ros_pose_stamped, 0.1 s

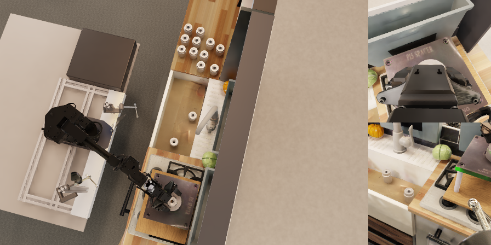R 364 -149 169, 58 -24 -78, -39 -92 -1, 49. Camera 399 -114 1241, -5 20 -98, 97 24 0
pose: {position: {x: 0.3641, y: -0.1492, z: 0.1689}, orientation: {x: 0.924, y: -0.191, z: 0.327, w: 0.060}}
gripper: {position: 0.0489}

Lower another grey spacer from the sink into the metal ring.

pose: {position: {x: 0.3674, y: -0.1514, z: 0.1746}, orientation: {x: 0.921, y: -0.196, z: 0.332, w: 0.059}}
gripper: {position: 0.0498}
